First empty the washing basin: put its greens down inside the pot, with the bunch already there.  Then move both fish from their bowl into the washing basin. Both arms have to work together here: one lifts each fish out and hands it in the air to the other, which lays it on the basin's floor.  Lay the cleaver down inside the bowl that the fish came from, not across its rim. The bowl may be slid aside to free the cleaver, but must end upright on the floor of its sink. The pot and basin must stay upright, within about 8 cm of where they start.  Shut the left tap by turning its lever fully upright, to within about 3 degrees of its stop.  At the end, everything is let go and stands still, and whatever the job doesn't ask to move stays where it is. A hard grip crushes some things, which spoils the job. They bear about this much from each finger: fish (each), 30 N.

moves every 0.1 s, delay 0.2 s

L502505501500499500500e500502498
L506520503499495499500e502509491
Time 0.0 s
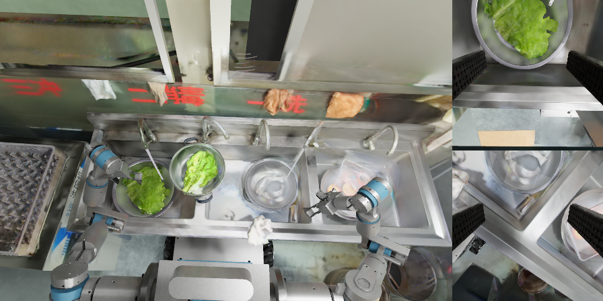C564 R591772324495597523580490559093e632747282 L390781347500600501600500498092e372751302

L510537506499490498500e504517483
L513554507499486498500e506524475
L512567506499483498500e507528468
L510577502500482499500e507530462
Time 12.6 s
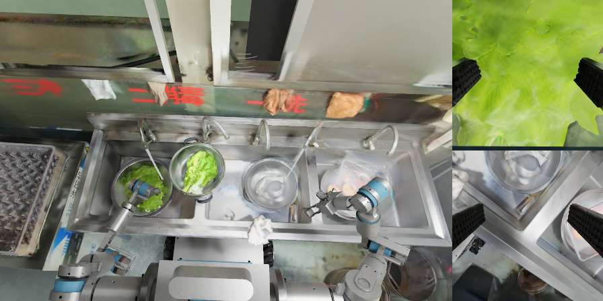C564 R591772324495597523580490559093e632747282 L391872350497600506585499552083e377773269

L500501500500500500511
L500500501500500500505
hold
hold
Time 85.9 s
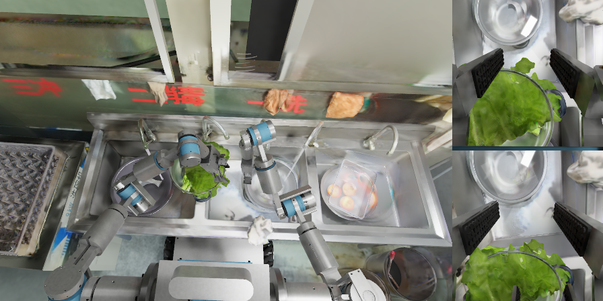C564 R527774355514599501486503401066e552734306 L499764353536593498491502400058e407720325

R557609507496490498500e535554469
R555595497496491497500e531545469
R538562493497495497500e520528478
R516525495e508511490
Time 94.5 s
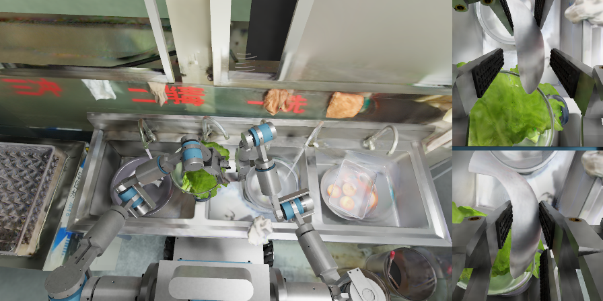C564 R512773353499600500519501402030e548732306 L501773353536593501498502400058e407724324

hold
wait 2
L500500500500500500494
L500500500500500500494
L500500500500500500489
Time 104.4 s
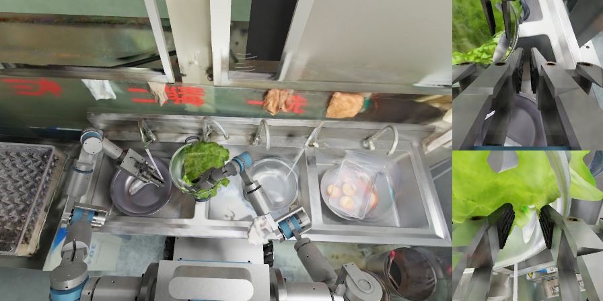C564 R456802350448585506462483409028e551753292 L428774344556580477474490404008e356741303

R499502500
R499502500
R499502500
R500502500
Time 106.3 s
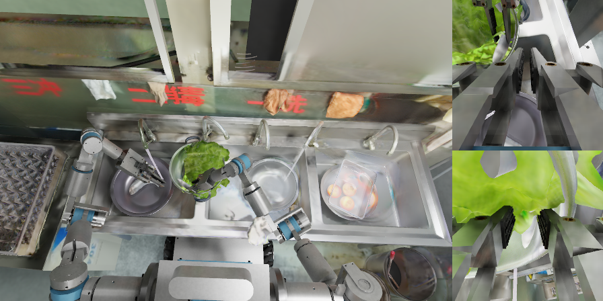C564 R454805350448585506462483409021e551754291 L428774344556580477474490404008e356741303

R500500500500500500492
R500500500500500500494
R500500500500500500495
R500500501500500500495
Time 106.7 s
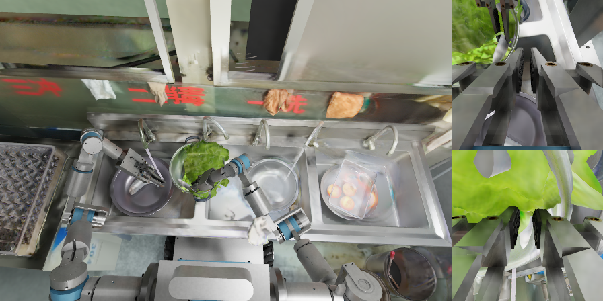C564 R454805349448585506462483409013e551754291 L428774344556580477474490404008e356741303

R500500500500500500495
R500500500500500500505
hold
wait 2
R500498500
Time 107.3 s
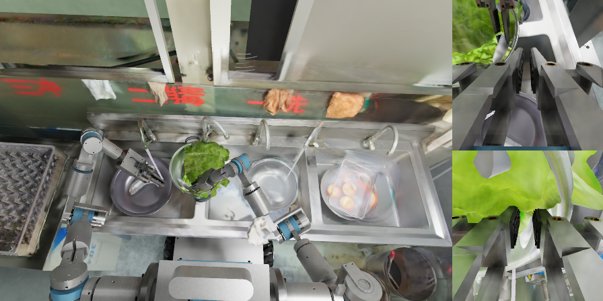C564 R454805349448585506462483409013e551753291 L428774344556580477474490404008e356741303

R500496500
R500493500
R500491500
R500488500
R500486500
R500485500
R500486500
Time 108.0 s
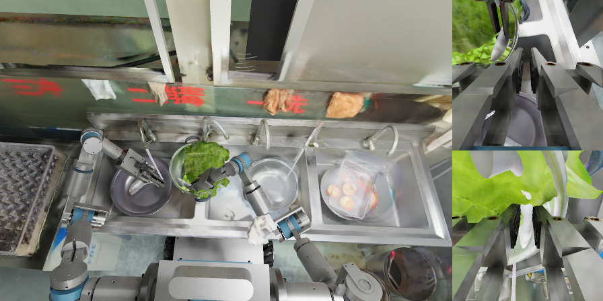C564 R455800350449586506462483409013e550752292 L428774344556580477474490404008e356741303

R500486500
R499485500
R499485500
R500490500
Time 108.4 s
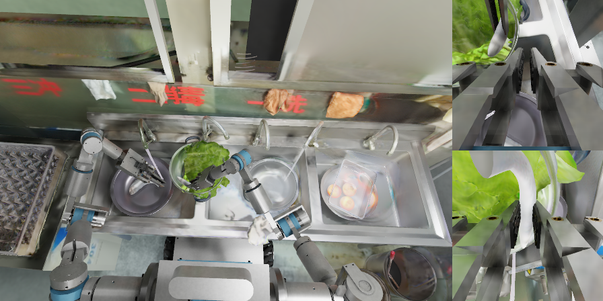C564 R455794350449586506462484409013e550750294 L428774344556580477474490404008e356741303

R500496500
hold
hold
hold
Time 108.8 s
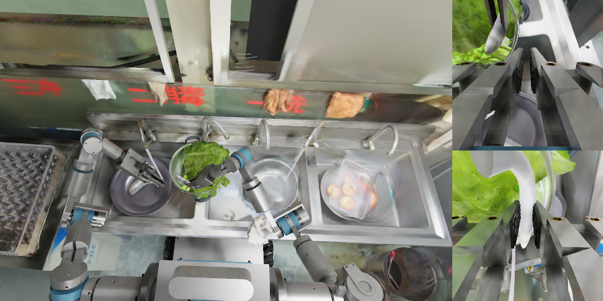C564 R455792350449586506462484409013e550748296 L428774344556580477474490404008e356741303

R503486500502494499500e502492509
R511459498507484498500e505479523
R514453498508482498500e507477525
R508476500504491499500e504487513
R502495500
hold
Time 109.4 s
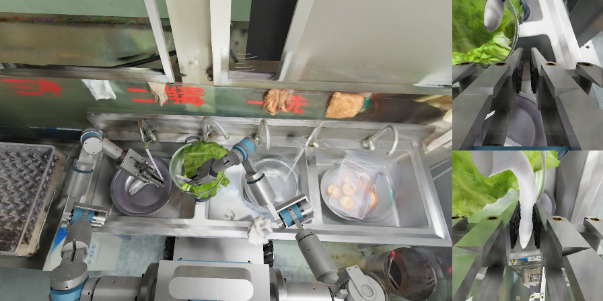C564 R458777349450586503480492402013e551742302 L428774344556580477474490404008e356741303

hold
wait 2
L505498503501501503540
L510495505502501505540
L512494506502501505530
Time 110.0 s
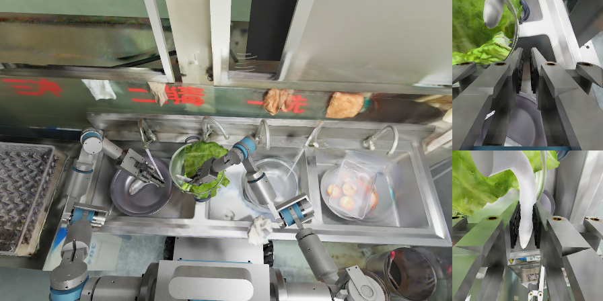C564 R458777349450586503480492402013e551742302 L429775344554580476474490404018e357741304

L511495505502501505511
L511494505502500505500
L512494506502500505500
L512494506501501505500
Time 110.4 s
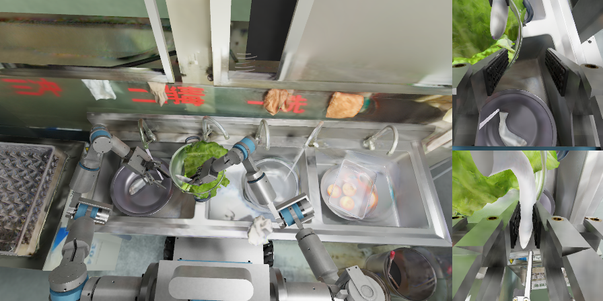C564 R458777349450586503480492402013e551742302 L434772346548585479474491404046e361738309

L511495505501501505500
L506497503501501503500
L506498503501501503500
L508499504501500504500
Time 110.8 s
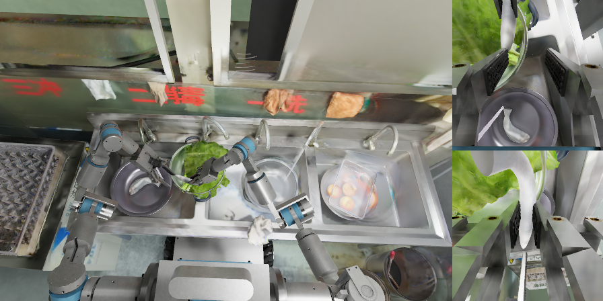C564 R458777349450586503480492402013e551742302 L438770347543588480473491404046e366734313

L509499504502500503500
L507499504501501503500
L506499503501501503500
L506499503501500503500
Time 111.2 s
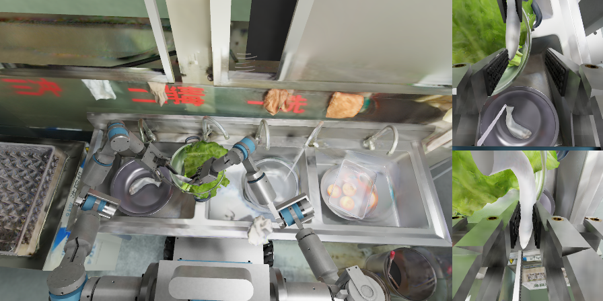C564 R458777349450586503480492402013e551742302 L441770349538590481473491404046e369732316

L505500502
L505499502501500502500
L504500502
L504500502500501502500
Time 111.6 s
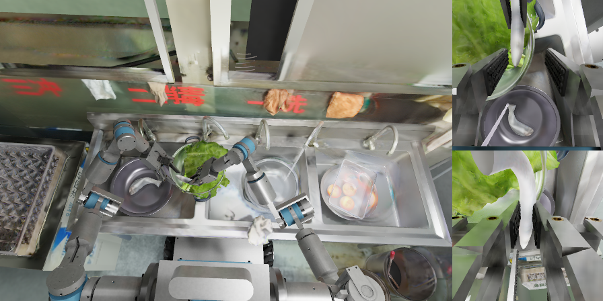C564 R458777349450586503480492402013e551742302 L443770350535592482473492404046e372731318

L503500502
L503499502501500502500
L503500501
L503500501
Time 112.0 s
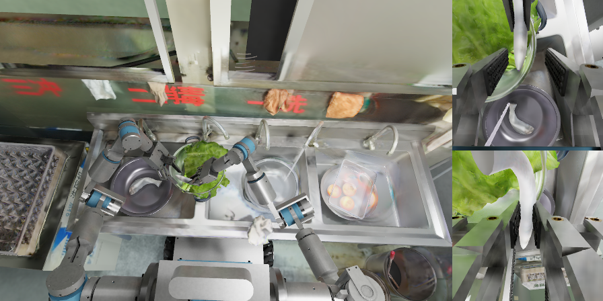C564 R458777349450586503480492402013e551742302 L445770351533593482473491404046e374729319

L502500501500500501500
L502500501
L503499501501500501500
L502499501
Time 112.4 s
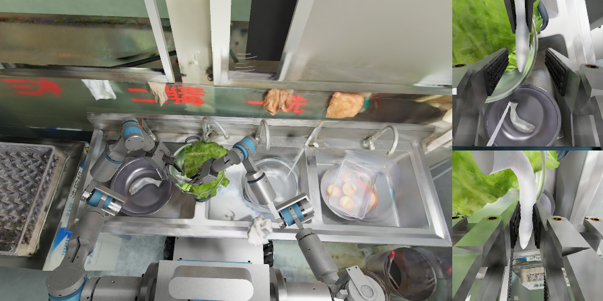C564 R458777349450586503480492402014e551742302 L446770351532593483473491404046e375729320

L502500501500500501500
L502500501
L502500501500500502500
L502500501
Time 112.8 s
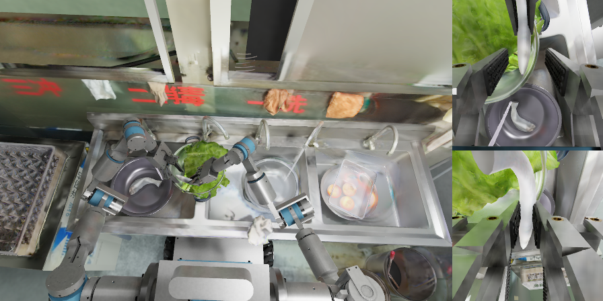C564 R458777349450586503480492402014e551742302 L447769351531594483473492404046e376728320

L502500501
L502500501501500501500
hold
hold
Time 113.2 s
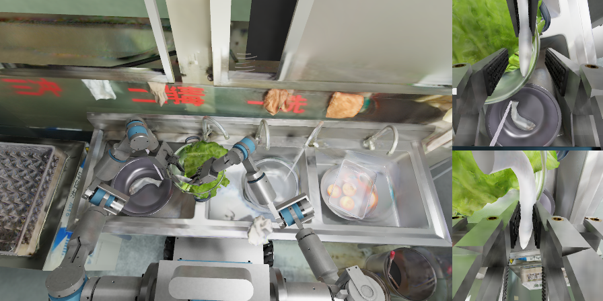C564 R458777349450586503480492402014e551742302 L447770352529594484473491404046e378727321

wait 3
L503510500e502505498
L509528498e503515494
L510531496e503517493
L504517496e502509496
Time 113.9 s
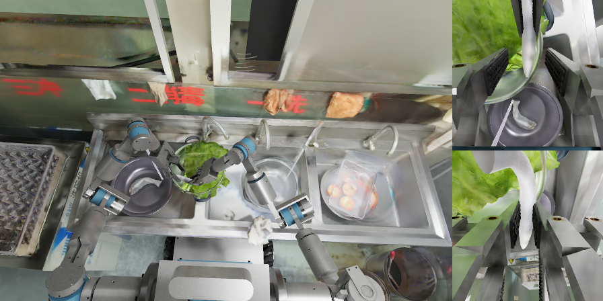C564 R458777349450586503480492402014e551742302 L449774352528595485474492404046e378729320

L501504499
hold
hold
hold
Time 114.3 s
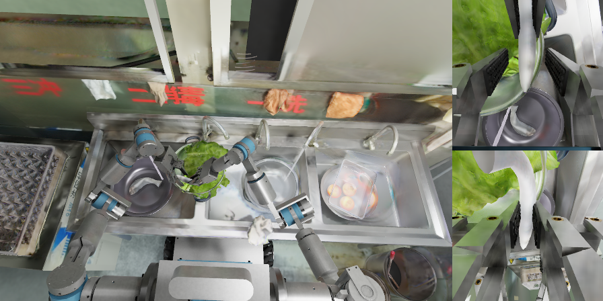C564 R458777349450586503480492402014e551742302 L450779351528595484474491404046e379733319

hold
L500500500499500501494
L500500500499500500494
L500500500500500500489
L500500499500500500489
L500500500500500500489
L500500500500500500489
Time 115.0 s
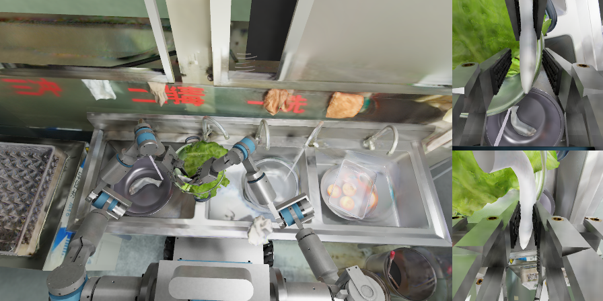C564 R458777349450586503480492402014e551742302 L451779351528595484473491404034e379732319

L500500500500500500489
L500500500500500500489
L500500500500500500489
L500500500500500500490
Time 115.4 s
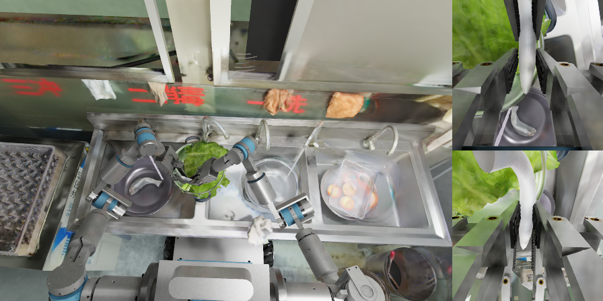C564 R458777349450586503480492402014e551742302 L451779351528595484473491404019e379732319

L500500500500500500493
L500500500500500500495
L499500500500500500495
L500500500500500500495
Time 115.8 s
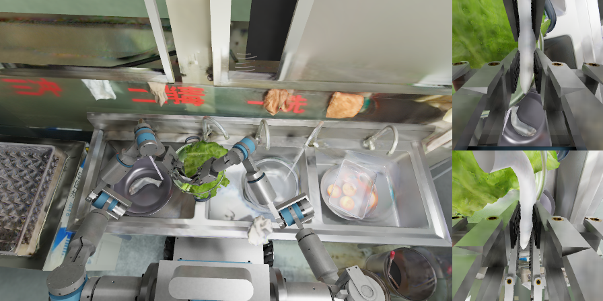C564 R458777349450586503480492402014e551742302 L451779351528595484473491404015e379732319

L500500500500500500504
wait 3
R500500500500500500523
R500500500500500500523
R500500500500500500516
hold
hold
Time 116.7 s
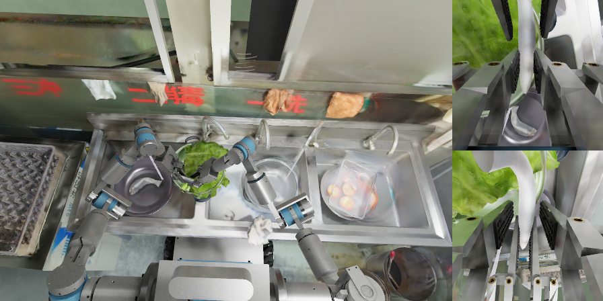C564 R458777349450586503480492402034e551741302 L451779351528595484473491404015e379732319

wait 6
R507486501e501496503
R524456501e503486511
R537435500e505478517
R533447500e504481514
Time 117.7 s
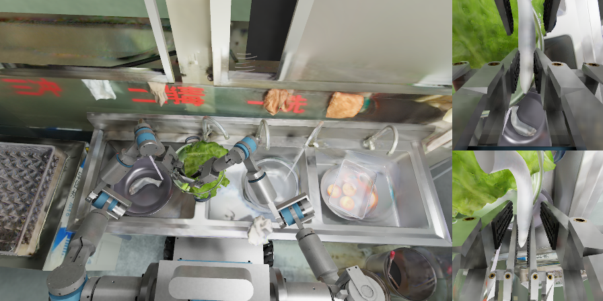C564 R462769348450586502481491402034e551739304 L451779351528595484473491404015e379732319

R515477500e502491506
R503496499
hold
hold
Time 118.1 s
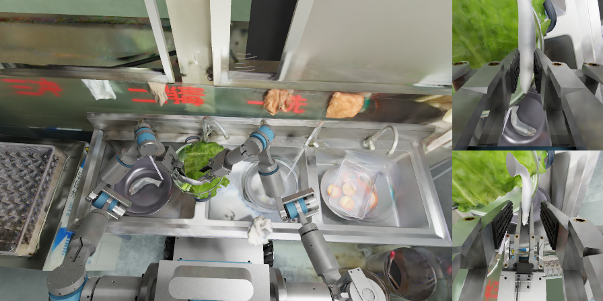C564 R471756348450586503481492402034e552734308 L451779351528595484473491404015e378732318

hold
L485502499499500501500e493502497
L448506494495501501500e475506489
L407508485492502501500e455510478
L384505473490503501500e444509469
L381499463491503500500e444506465
